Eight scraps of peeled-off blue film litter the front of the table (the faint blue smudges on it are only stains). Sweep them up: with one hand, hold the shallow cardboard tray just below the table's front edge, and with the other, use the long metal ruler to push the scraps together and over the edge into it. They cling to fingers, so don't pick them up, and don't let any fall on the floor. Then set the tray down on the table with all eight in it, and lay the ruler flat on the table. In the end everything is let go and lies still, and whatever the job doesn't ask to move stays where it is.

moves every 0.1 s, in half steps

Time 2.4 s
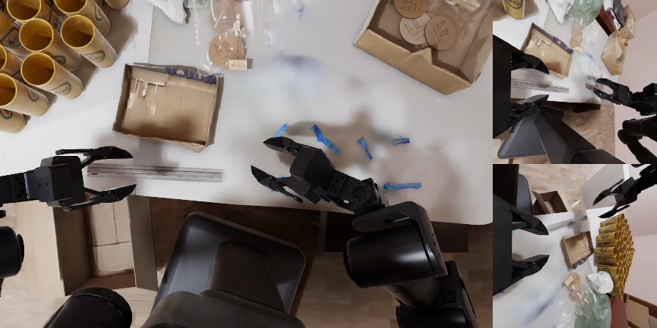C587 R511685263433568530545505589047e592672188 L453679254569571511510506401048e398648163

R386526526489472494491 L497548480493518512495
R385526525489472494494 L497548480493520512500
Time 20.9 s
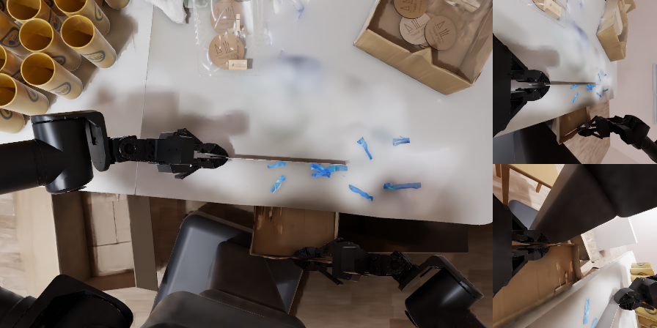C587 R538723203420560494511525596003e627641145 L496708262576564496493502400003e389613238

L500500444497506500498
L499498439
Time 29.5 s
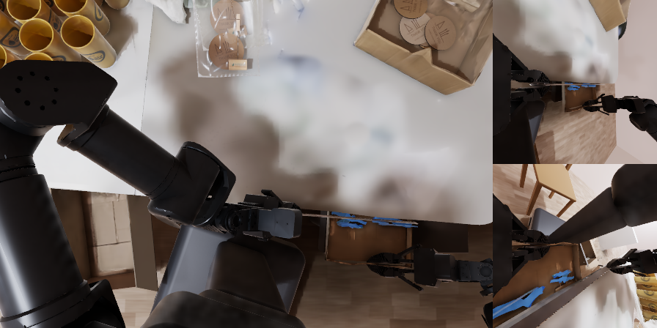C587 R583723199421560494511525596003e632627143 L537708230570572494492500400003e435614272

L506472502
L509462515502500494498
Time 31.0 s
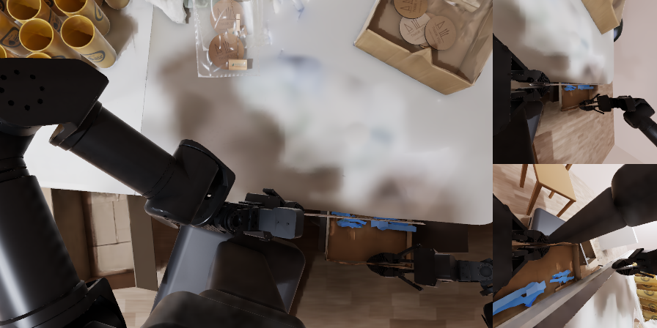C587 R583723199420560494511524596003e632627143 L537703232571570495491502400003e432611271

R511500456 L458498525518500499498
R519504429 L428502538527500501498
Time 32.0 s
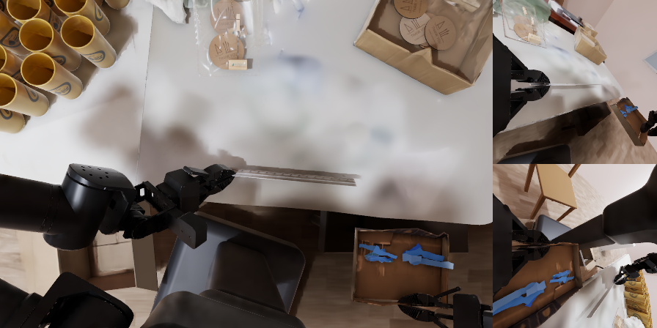C587 R593702182422563498512518598003e633597142 L499702255574558533493556417003e393605245

R518466552501498478498 L475524513509498502498
R518472572501500476498e493448520 L490528503
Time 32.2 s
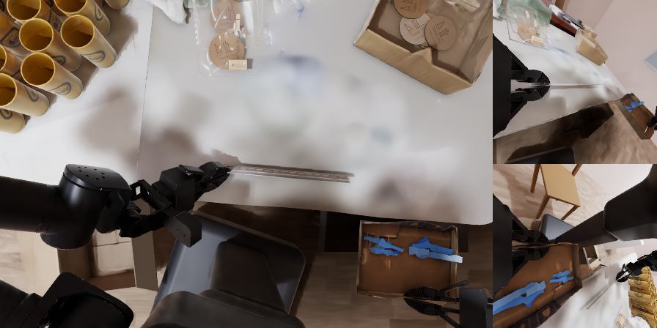C587 R595699188428569498513517598003e632591143 L497704256574557535493558419003e392607244

R519476577502500474498e494456521 L494532501
R518480575501498473498 L496520499499500502520
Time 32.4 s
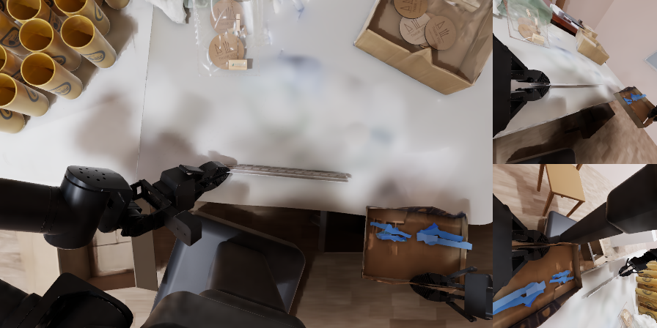C587 R598697196435576498515515598003e631587145 L497707256574557535493558419004e392610243

R515478575500498474498 L496508499499500502520
R517476576500498474498 L498496493499500502520
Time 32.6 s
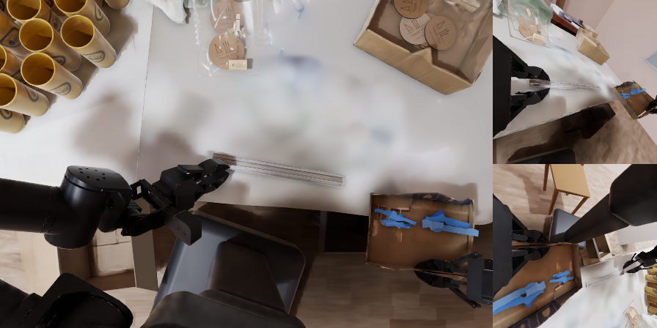C587 R600695204443582497516514598003e631585146 L497707256574558535493558419018e392610243

R517478576501498473498 L498492486499500502510
R517478576501498473498 L497490475500500500505
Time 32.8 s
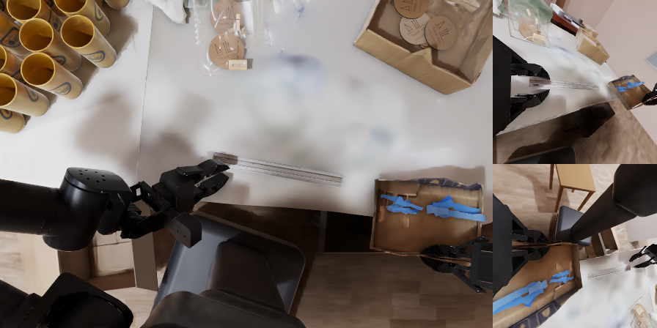C587 R602693212451587497517513598003e631585147 L497706255574558535493558419024e392609243

R514478577501498473498 L493492467
R517480576501498473498 L480478467489500501507
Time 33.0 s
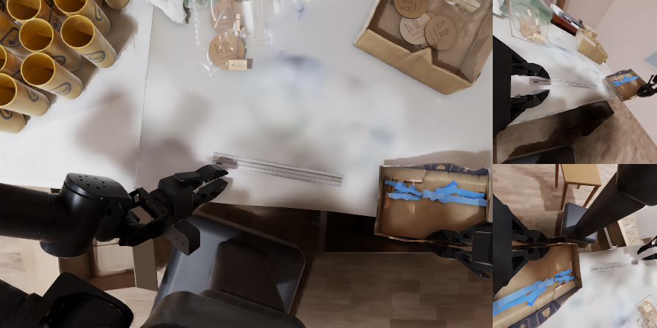C587 R604691219460592497519511598003e632587150 L496705251574558534493556418025e393606244

R517480576500496474498 L471464472480500503507
R514482567500498477498e510516546 L457446487476500505514
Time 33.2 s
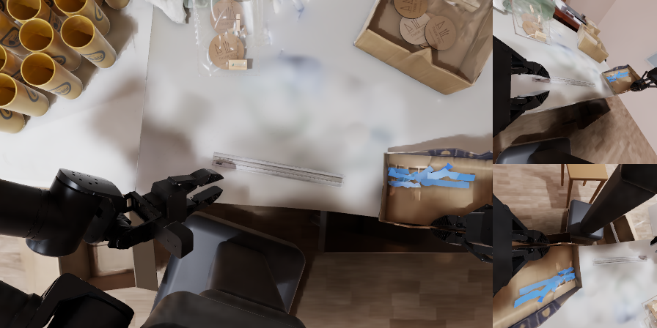C587 R606689227469595496519510598003e633588154 L493700248574561529493549413031e397595246

R512486557500498480498e500490553 L449438488472500504511
R505494529500498490498 L452448496476500505512
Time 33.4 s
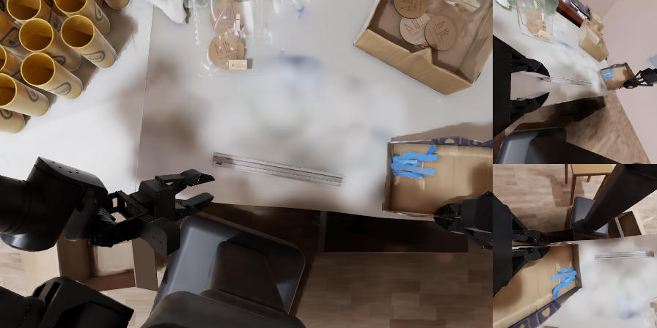C587 R607687232474597496518509598003e633588158 L488694247573564522492540409038e403581247

R500498510 L463464499484500505508
R501504498 L479484501493500502505
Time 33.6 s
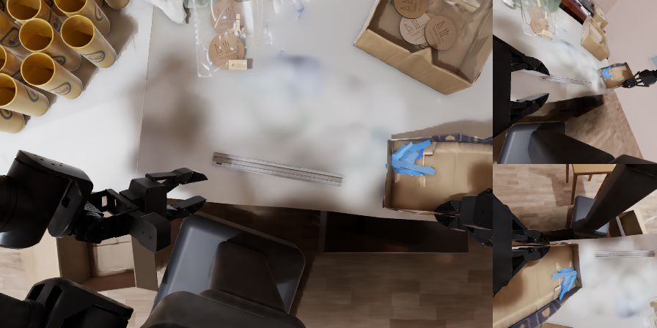C587 R607687232475597496518509598003e633587159 L486690246573566518492535407043e406574246

L489498504
L494504501
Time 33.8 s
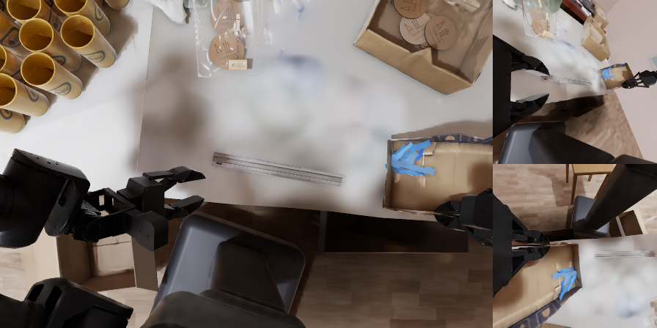C587 R607687232475597496518509598003e633587159 L485690247573566519492535407044e406573245

hold
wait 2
R499514502500500513498
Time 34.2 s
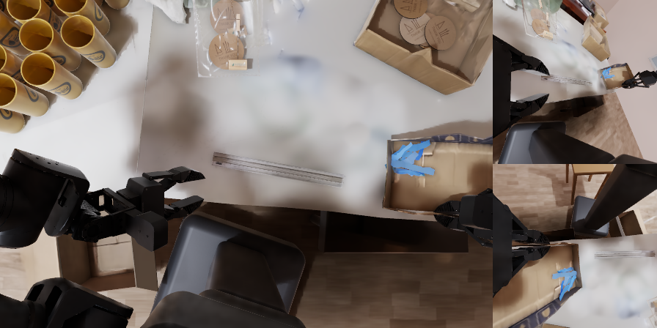C587 R607688232473596496518509598003e634588159 L485690247573566519492535407044e406573245

R499526502502500527498
R500538500502502537498
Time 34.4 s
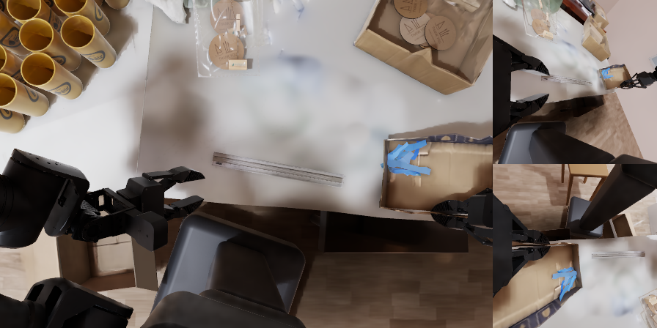C587 R607691233463593497517510598003e635592159 L485690247573566519492535407044e406573245

R500542503502502540498
R503546500503502542498
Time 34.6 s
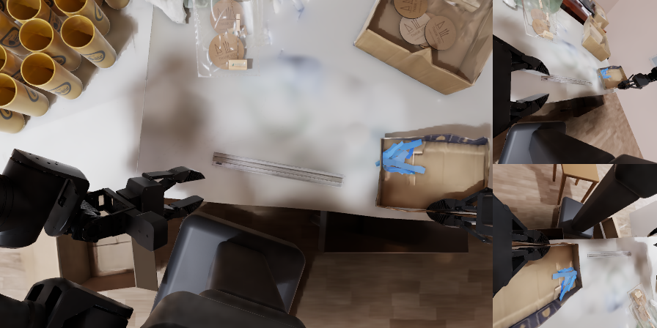C587 R606694233448586499515511598003e635597161 L485690247573566519492535407044e406573245

R503546500503502542498
R506548499501502541498
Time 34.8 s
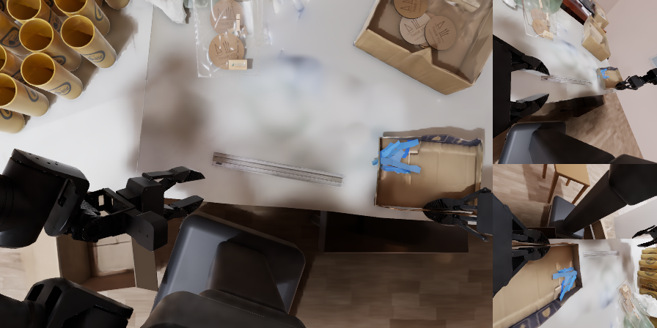C587 R606698234435576500514511598003e636602166 L485690247573566519492535407044e406573245

R506548499501500541498
R506550495500500530498
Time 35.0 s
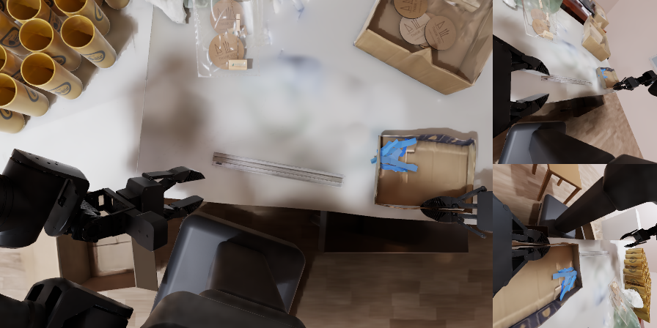C587 R606702234425566501512512598003e635609174 L485690247573566519492535407044e406573245

R505548494498500519498
R500532497498500509498
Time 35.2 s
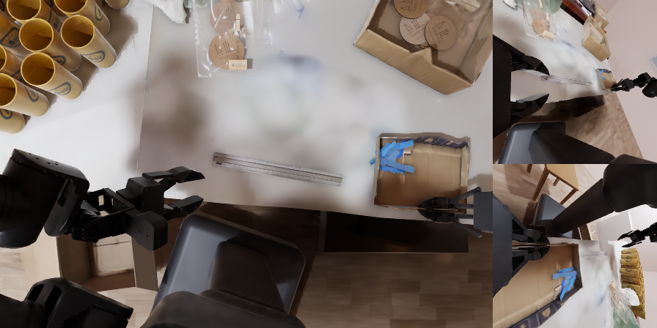C587 R606707233421562501512514598003e634614178 L485690247573566519492535407044e406573245

R500524500
R499510502
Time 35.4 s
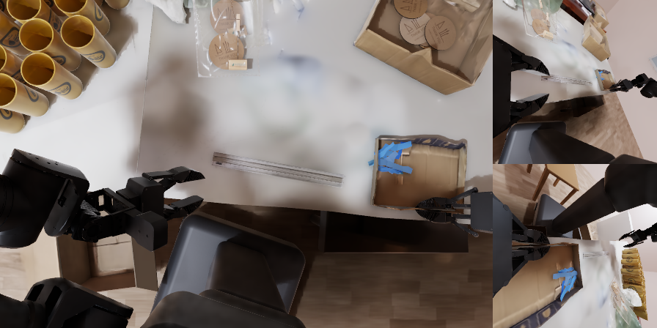C587 R606709233421562501512514598003e634616179 L485690247573566519492535407044e406573245

hold
hold
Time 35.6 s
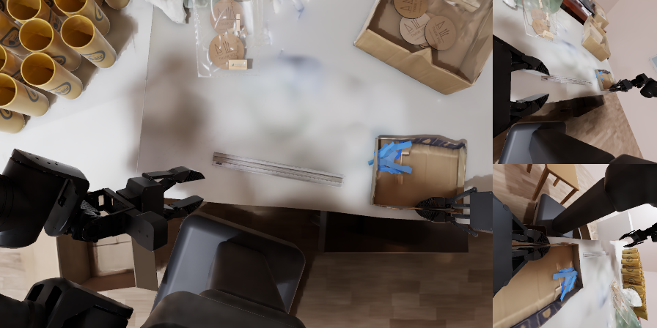C587 R606709233421562501512514598003e634616179 L485690247573566519492535407044e406573245

hold
R499500502502500501518
R499500502502500501518
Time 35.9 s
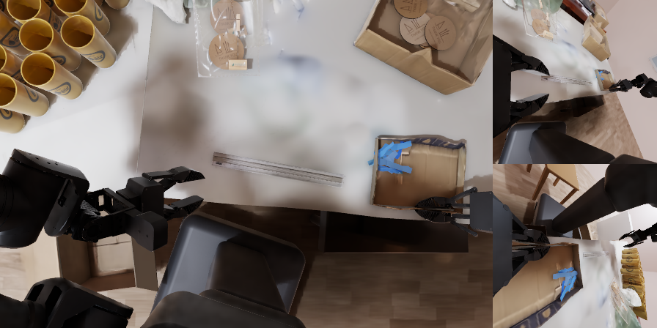C587 R606709233421561501512514598009e634616179 L485690247573566519492535407044e406573245

R500498500500500500515
R499498502500500500507
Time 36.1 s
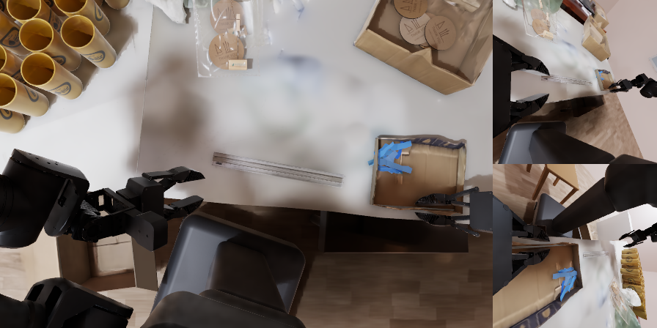C587 R606709233421561501512514598018e634616179 L485690247573566519492535407044e406573245

hold
hold
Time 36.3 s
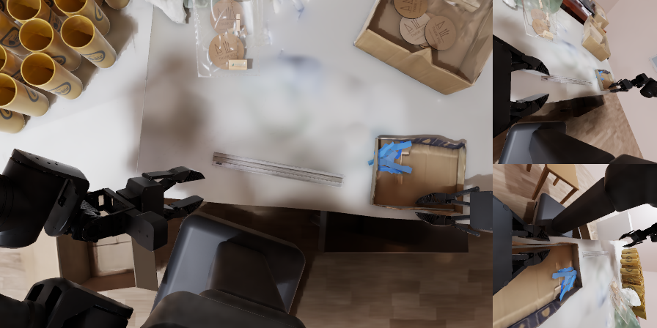C587 R606708234421561501512513598019e634616179 L485690247573566519492535407044e406573245

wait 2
R504486501
R508470503
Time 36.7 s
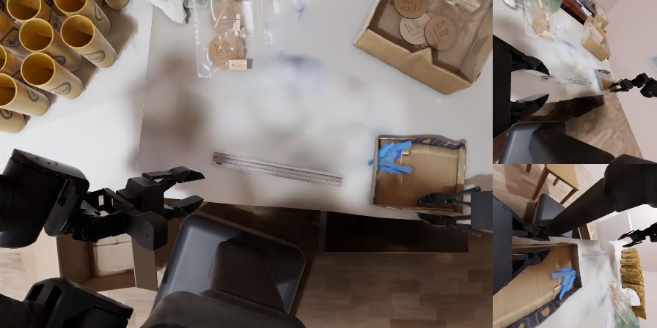C587 R606707234421561501512514598020e634615178 L485690247573566519492535407044e406573245

R514454505
R515448504500498497500
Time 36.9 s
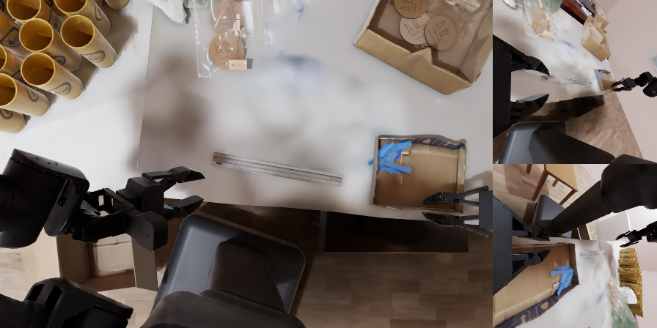C587 R608702234421562501512514598020e635612176 L485690247573566519492535407044e406573245

R527446501500498490517
R534442498501498486517
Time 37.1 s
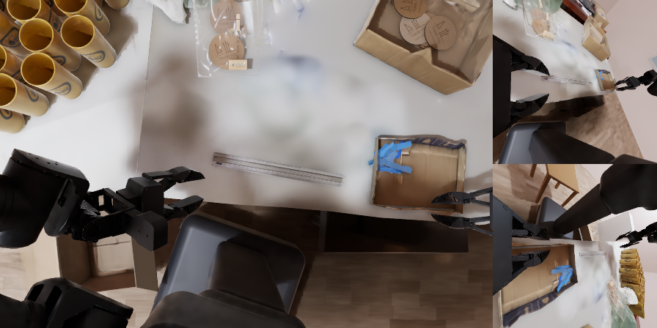C587 R611697234424565500511514598027e635609173 L485690247573566519492535407044e406573245

R531450499500498487521
R524460501500498490513
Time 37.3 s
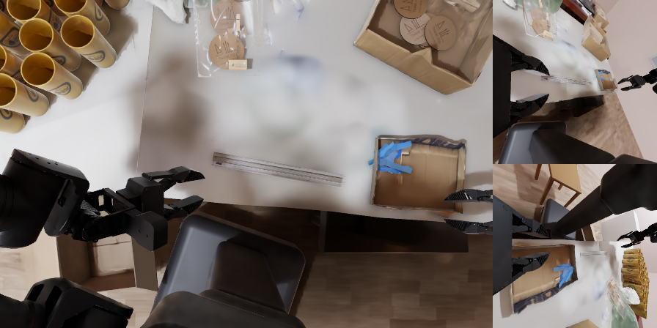C587 R614692234427568499511513598039e636605170 L485690247573566519492535407044e406573245

R513480500501500496508
R503492500
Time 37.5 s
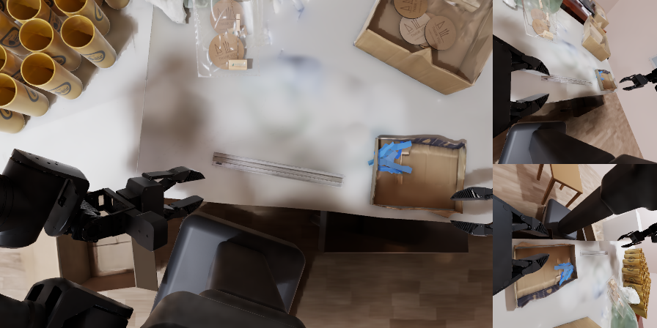C587 R615691234428569500512513598044e636604169 L485690247573566519492535407044e406573245

R500500497
hold
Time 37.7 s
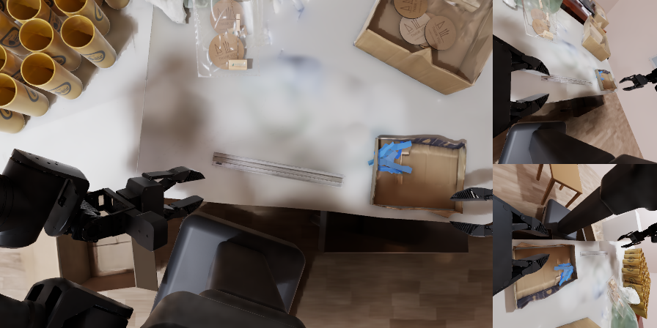C587 R615691234428569500512513598044e636604168 L485690247573566519492535407044e406573245

hold
hold
